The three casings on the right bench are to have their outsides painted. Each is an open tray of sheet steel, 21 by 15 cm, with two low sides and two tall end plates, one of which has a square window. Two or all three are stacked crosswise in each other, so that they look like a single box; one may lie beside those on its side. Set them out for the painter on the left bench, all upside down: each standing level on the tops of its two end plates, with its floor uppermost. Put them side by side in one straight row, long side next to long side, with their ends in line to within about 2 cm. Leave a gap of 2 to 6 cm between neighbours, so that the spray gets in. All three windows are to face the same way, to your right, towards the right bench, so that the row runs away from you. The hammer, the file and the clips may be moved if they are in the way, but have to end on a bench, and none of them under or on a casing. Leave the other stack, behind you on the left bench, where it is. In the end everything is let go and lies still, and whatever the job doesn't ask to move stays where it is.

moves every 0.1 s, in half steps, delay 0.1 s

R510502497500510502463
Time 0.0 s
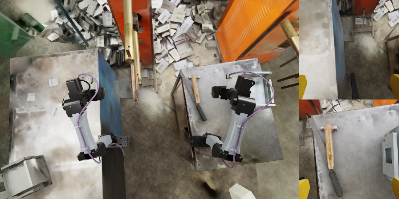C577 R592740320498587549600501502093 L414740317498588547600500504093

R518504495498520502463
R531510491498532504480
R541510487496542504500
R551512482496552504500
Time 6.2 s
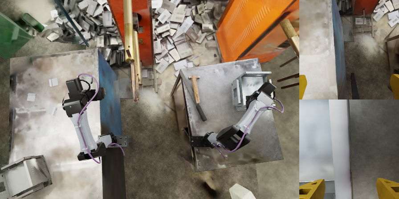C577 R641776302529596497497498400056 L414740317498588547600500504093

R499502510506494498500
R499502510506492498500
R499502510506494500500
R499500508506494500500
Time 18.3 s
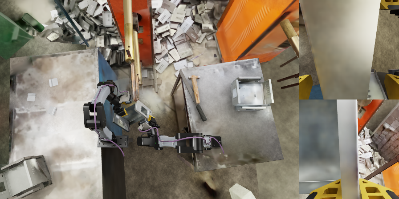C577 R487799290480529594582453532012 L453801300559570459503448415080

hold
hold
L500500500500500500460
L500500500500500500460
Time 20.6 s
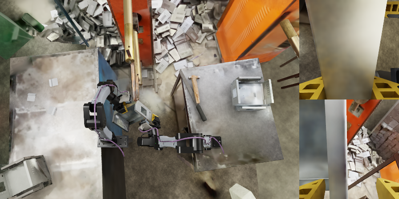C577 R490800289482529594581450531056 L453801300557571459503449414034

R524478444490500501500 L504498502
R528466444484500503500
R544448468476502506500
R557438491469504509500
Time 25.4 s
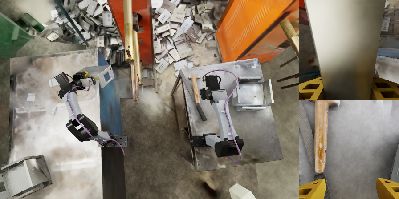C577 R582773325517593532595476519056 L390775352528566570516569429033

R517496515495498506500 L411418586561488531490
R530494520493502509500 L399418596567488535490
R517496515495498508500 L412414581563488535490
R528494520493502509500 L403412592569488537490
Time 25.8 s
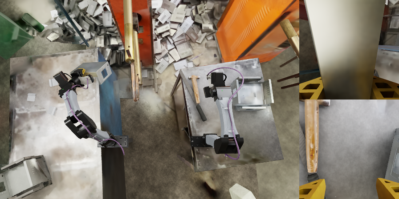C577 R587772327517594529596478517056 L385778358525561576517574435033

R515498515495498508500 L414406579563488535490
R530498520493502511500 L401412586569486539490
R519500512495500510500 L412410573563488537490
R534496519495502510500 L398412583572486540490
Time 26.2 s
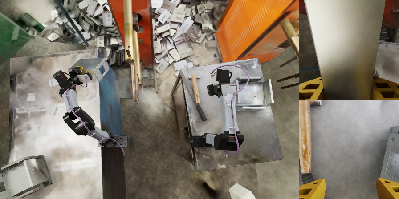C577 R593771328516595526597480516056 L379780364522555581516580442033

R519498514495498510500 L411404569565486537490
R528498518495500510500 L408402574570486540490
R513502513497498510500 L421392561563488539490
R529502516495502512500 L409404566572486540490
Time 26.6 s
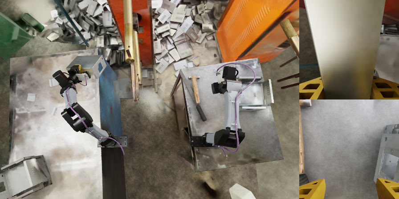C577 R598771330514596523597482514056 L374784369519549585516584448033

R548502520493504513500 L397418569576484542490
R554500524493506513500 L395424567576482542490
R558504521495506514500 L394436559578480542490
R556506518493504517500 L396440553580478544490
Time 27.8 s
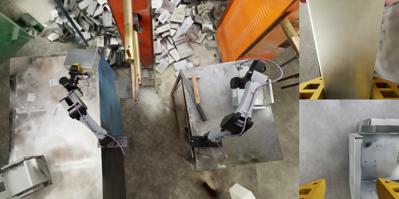C577 R624771335507598516600493502056 L361800381513513598503599486033

R505508508501498512500 L435466491531468512490
R507508507501500512500 L435468491529468510490
R507508507501500512500 L437470491529468510490
R509508509501500512500 L437474491529470508490
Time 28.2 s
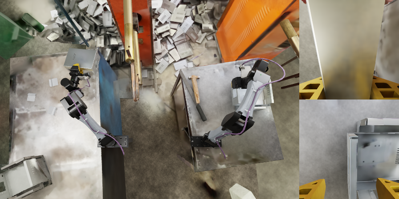C577 R626771335505599516600494502056 L361802382512510599501600490033

R505510508501500510500 L437474491527470508490
R500510506501498510500 L437470489525470506490
R496508506501498510500 L439468489522470504490
R496508506501498510500 L439468489522470504490
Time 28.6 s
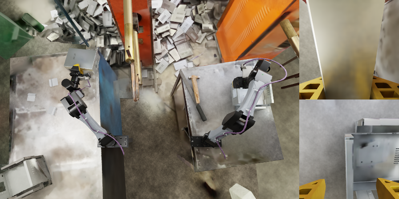C577 R627771335505599516600495502056 L361803382512507599499600493033

R496508506501500510500 L439468489522470504490
R497508508501500510500 L439468489522470504490
R496506506501500508500 L441466489520470504490
R496504504 L443464491519470507490
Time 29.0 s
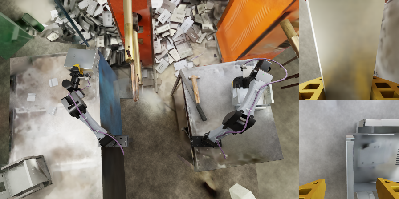C577 R627772336502599516600498502056 L360803381512505599501600495033

L445464492517472509490
L451466494515474511490
L462466497515478513490
L478466502513484513490
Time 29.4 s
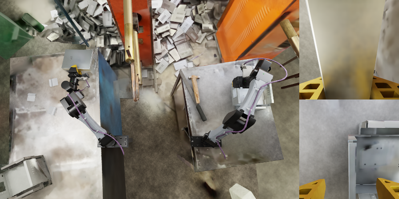C577 R627772336500599516600500502056 L355803380505504600504600496033

L492466505513492513490
L504466506511498513490
L512466505511504513490
L516466505511506513490
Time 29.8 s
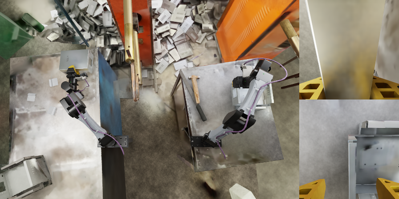C577 R627772336500599516600500502056 L351803380496503600504600497033

L520468504511508513490
L520468504511508513490
L516468505509508513490
L512468505509506511490
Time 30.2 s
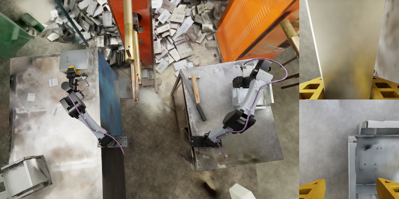C577 R627772336500599516600500502056 L351803379495502600503600498033

L510472505507506509490
L510476505507506507490
L508482503504506506490
L506484504
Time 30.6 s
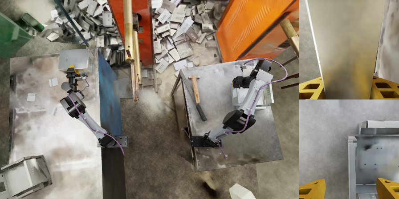C577 R627772336500599516600500502056 L351801379496499600499600501033

L502488504
L500490504
L498490504
L498490504
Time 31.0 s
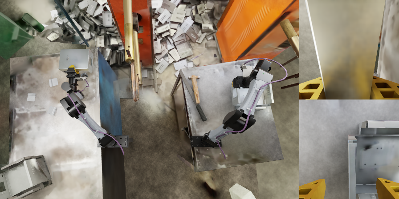C577 R627772336500599516600500502056 L352801379498499600498600501033

R504516504502500498500 L498498502
R509530509 L496504502500496500490
R509554511 L496514502
R509564513 L496520500
R509558513 L496522500
R509548517506500496500 L496526500
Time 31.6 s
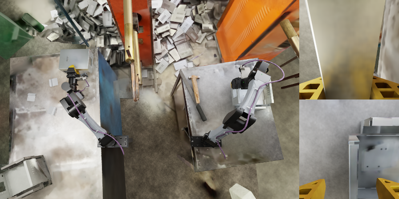C577 R627779336499599514600501502056 L352801379498498600498600502033

R507542517508500495500 L496532500
R505540514506500496500 L496536500
R505534512506500496500 L496540500
R505524512506500496500 L496540500
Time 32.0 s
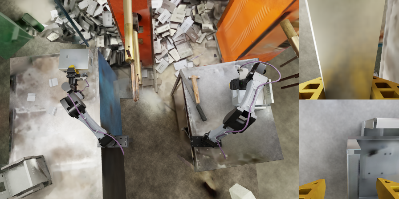C577 R627785337499599515600501502056 L352800379498497600497600503033

R503522510 L496538500
R501522508502500498500 L496536502
R498526504 L496536502
R498528504 L494536502
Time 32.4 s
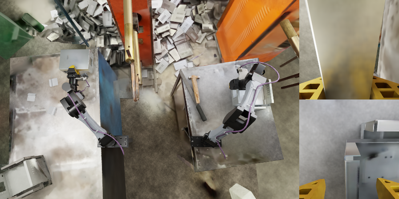C577 R628787337500599516600500502056 L353802379498498600497600502033

R498528502 L494536502
R498522504 L494532502
R498516506 L496530500
R498514504 L496528500
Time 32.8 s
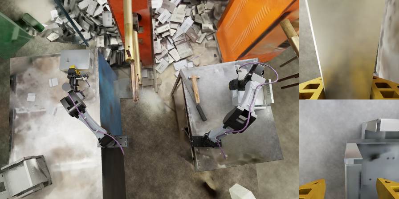C577 R628789337500599516600500502056 L353803379498498600498600502033

R498514504 L496528500
R498514502 L496528500
R498510502 L496520500
R498506504 L496506500
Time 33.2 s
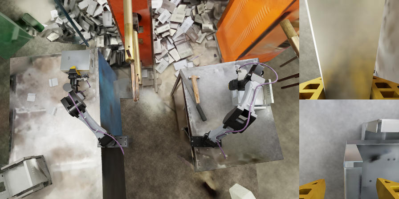C577 R628790337500599516600500502056 L353805379498498600498600502033

L496506500
L496506500
L496506500
L498508500
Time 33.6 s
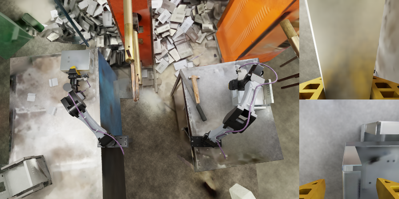C577 R628790338500599517600500502056 L352805379498498600498600502033

L498506500
L498506498
L498506498
L500506498
L500506498
L500506498
L500506498
L500506500
L500506498
L500506498
L500506498
L500506500
L500506500
L500506498
R500500498498500500460 L500510498498500498540
R500500500500500500460 L500512498496500496540
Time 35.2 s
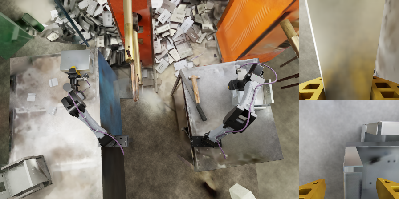C577 R628790338500599517600500502047 L352805380497498600498600502036

R500488496498500500463 L502514498496500496534
R497474490496500500483 L504526500491502489500
R497454488494500500490 L508532499489504487500
R495434484492500501490 L508536499487506485500
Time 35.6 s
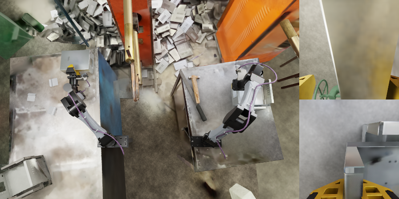C577 R627790338499599516600501501011 L351802379494493600492599506073

R493406483490500495490 L510538499487506485500
R490388481491500487490 L510538499487506485500
R476384482492494475490 L508536499487506485500
R466392475489490465490 L508534499487506485500
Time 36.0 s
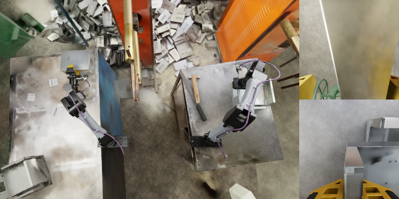C577 R624782337497599510600503502011 L351803379494494600492600506073

R471410470489492467490 L508528499489506487500
R467408461493490460490 L508520499493504491500
R466404455496488452490 L504512498498502494500
R474406456500488452490 L504506498
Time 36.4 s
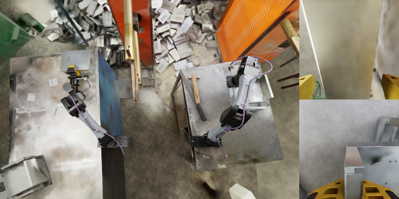C577 R615777336505600501599495511011 L352806380496499600498600501073

R466412447500484450490 L502504498
R469422436498484448490 L502504498
R489434443496490454490 L502504498
R489434443500486450490 L502504498
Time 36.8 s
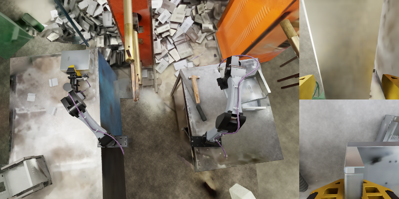C577 R603772332519598499595482524011 L352806380496499600499600501073

R491434443504484446490 L502504498
R487434437505478439490
R479430441509472439490
R488432447513472437490
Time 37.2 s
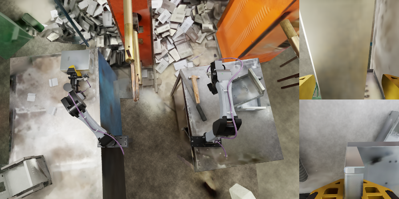C577 R593771325534594498587469538011 L352807379496499600500600501073

R498436448515472437490 L498496500
R502440456517472438490 L498496500
R503440462521470438490 L500496500
R502440470523466440490 L498496500
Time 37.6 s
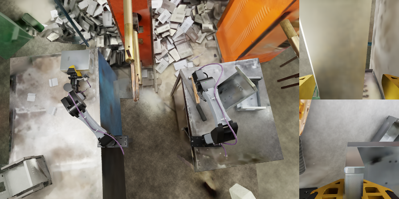C577 R583771318550586507571455554011 L352807379496499600500600501073

R500440474525464442490 L498496500
R499442482528462446490 L501494488502502504500
R495444486532462447490 L502492476
R489446493532458451490 L504490455502504504500
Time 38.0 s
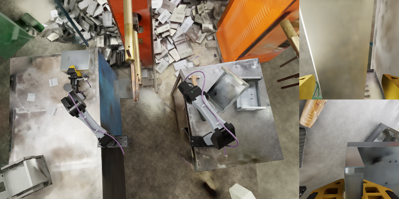C577 R575773312561576520549443566011 L353807379497499600499600501073

R482448497534456455490 L503482444502504506500
R476452500533456457490 L496476424502504506500
R470454502533454461490 L491478410
R487450511531468467490 L489476433
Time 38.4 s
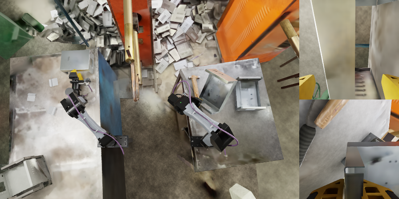C577 R566775308565567537524436573011 L355808370499498600498600502073

R481458512529466468490 L487468435492500497500
R469468509527462466490 L489460433483498489500
R454482500523454460490 L509446437471500486500
R444488497521450460490 L524430454463502489500
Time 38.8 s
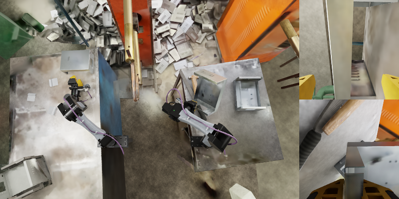C577 R559778305562561550507433574011 L356808359498504600504600496073

R462478507521462468490 L526436478471504494500
R464478507522464470490 L547462480467506493506
R458480503522462470490 L570498476459508487506
R462480503520462470490 L574514476459508485500
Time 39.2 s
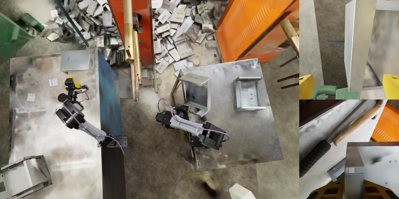C577 R550783300558556560487434574011 L359798354499517599507598483077

R456486498518460470490 L576502474459508491500
R458486497518460470490 L572500468459508493500
R458486497518460468490 L573504462459508491500
R454492496515458467490 L579506457459508491500
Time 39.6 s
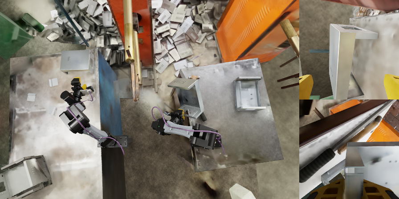C577 R542789296553552567470437572011 L372800351506534594512593465078

R453494494515458465490 L582510449457508491500
R454492496513460465490 L582512445457508491500
R449494492513458465490 L582506441455508494500
R443496493511456467490 L581504435455506494500
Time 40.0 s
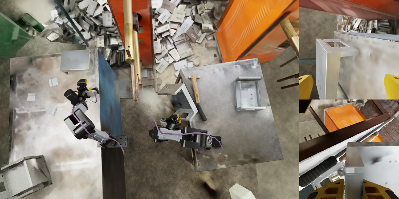C577 R536797290548548574452444568011 L383800346512550586514585449078

R439492493512458471490 L577504436455506494500
R435496493512456471490 L581502429453504494500
R435500491512456469490 L580500425451504492500
R439498493512458469490 L574496426455504494500
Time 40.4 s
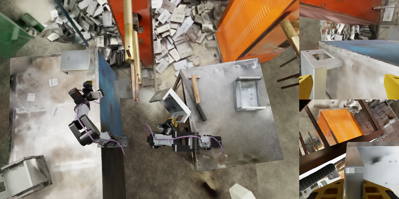C577 R530804285542545579436453561011 L395800340517564575515574434078

R437500493512458469490 L574490424455504494500
R433502493510456469490 L574486422454502496500
R435498495512458471490 L570480426455502496500
R433502495512456471490 L568472428457500495500
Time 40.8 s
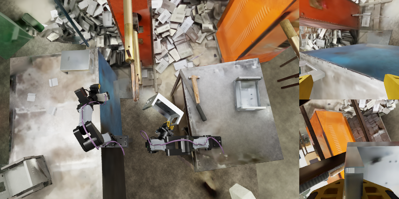C577 R523812280536543583422465552011 L407801331521577560513559420078

R429504496512456469490 L566468426457500495500
R430500498512458471490 L564468427461500495500
R424500500512458473490 L568470422459500493500
R422500500514456473490 L568472418459500493500
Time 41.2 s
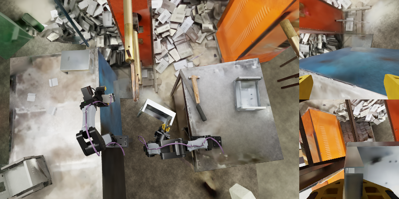C577 R516821276529543586412478541011 L417799324524586546511544411078

R422496504514458475490 L566474422461500493500
R416498505516456475490 L566474420461502493500
R410496507518456476490 L568474418459502495500
R412488509518458480490 L560474425463502495500
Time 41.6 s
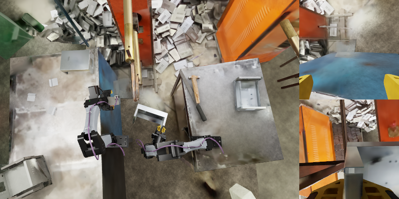C577 R509828274522543588405491528011 L428798316528591530509528404078

R405482514521460482490 L562476423463504495500
R399476516523460482490 L562478419461504495500
R403472518525464486490 L556478425466504497500
R412464523525466490490 L552482428466504497500
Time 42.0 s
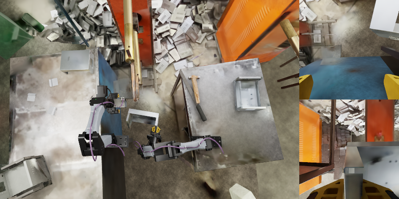C577 R499834274514543589401502515011 L439798309532594513505513401078

R424454526527472492490 L543484434468502497500
R428450528528476496490 L539486439468502497500
R430448528528478500490 L535486443470502496500
R442446529526482504490 L524486452476500496500
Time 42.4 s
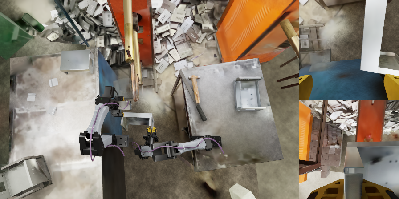C577 R492836273508542590401510504011 L447799303532595502501502400078

R454444528527486508490 L520484454478500496500
R458444527525490510490 L519482458480500496500
R462444525525492512490 L523484456478500496500
R462444525525492514490 L523484456477500494500
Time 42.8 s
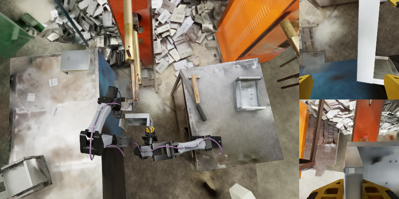C577 R490837274506542591401513500011 L449799300532595497501496400078

R462444525525492514490 L521484458479500494500
R466446525525492512490 L519482458479502494500
R473452518523492510490 L519482458480502496500
R479460512519494509490 L515482461482502495500
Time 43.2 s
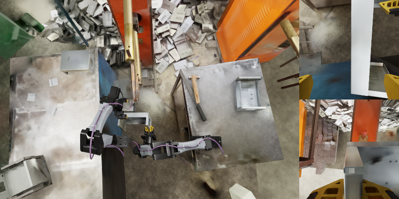C577 R488834276504538592401510500011 L452800298533594493500493400078

R484466505515494507490 L509480465484500495500
R488472503510496505490 L505480467486500495500
R494480502508498503490 L503480468486500495500
R496486500 L504480470486500495500
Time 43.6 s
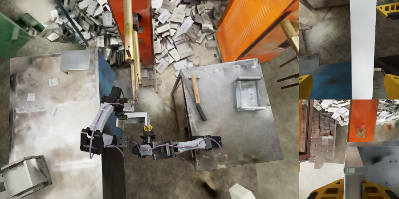C577 R486831277501532595400509498011 L453800298533594492500491400078

R498490498 L504480470486500495500
R498496498 L502480472488500497500
L500484476490500499500
L498490478492500501500
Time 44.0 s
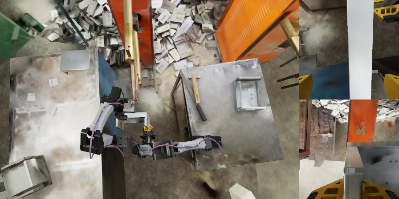C577 R486830277501530595400508499011 L454799296535593488500488401078

L497492486
L499494492
L500494498
L500496502
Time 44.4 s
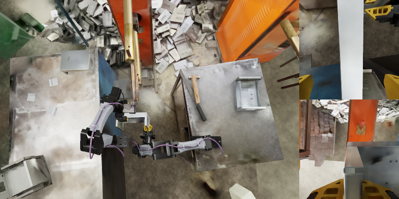C577 R486830277501530595400508499011 L453798293535593485500484401078

hold
hold
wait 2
L504516502502500500500
L510530501504498500500
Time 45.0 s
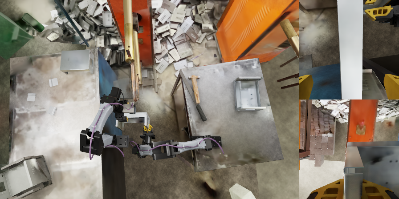C577 R486830277501530595400508499011 L454797293535593485500484401078

L516550499506496500500
L517562493504496500500
L514554497506496500500
L512546505506496498500
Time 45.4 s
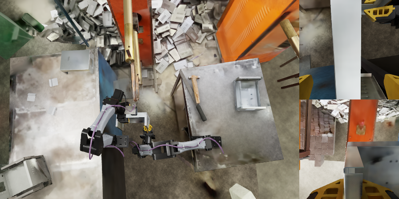C577 R486830277501530595400508499011 L456803291534593485500484401078

L513542507506496498500
L512542501
L510542497
L506536498
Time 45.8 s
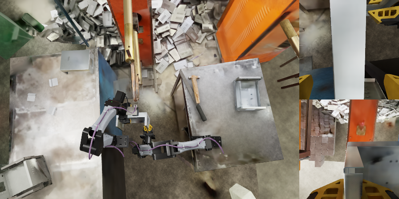C577 R486830277501531595400508499011 L457807291535593488501487401078

L506534498
L505534494496500500500
L505536490
L503538488494500500500
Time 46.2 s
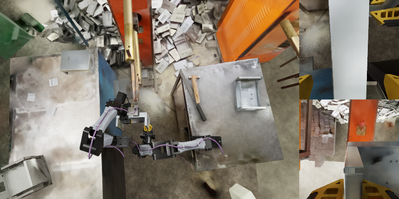C577 R486830277501531595400508499011 L458809291535593489502488401078

L501534490
L501528492
L502524494
L501522492
